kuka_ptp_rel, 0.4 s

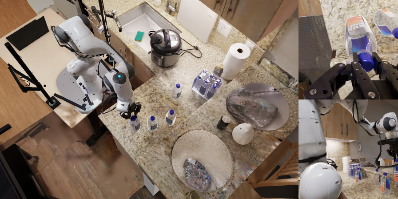R joints -6 -12 -2 -123 0 126 9, -84 -550 461, -6 -25 -97, 96 -27 1, 28. Camera -447 -997 1784, 35 31 -89, 67 -74 0

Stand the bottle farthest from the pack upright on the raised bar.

PTP_REL {A1 0.95, A2 17.39, A3 1.02, A4 24.51, A5 0.79, A6 -7.13, A7 -1.04}
GRIP(0.0)
